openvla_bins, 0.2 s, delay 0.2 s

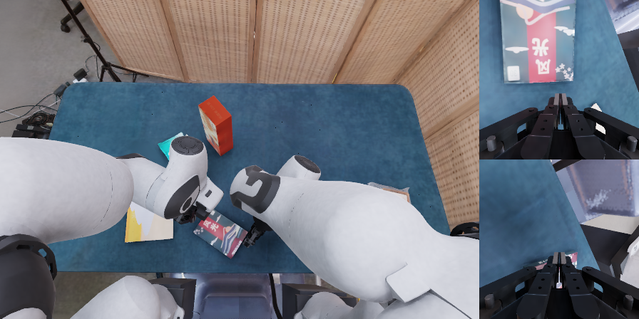R 27 246 774, -39 72 57, -44 40 -81, 1. L -150 180 802, -12 65 75, -50 62 -61, 1. Camera 862, 1 -38 -93

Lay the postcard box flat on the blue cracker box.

128 128 128 128 128 129 0 128 128 128 128 128 128 0
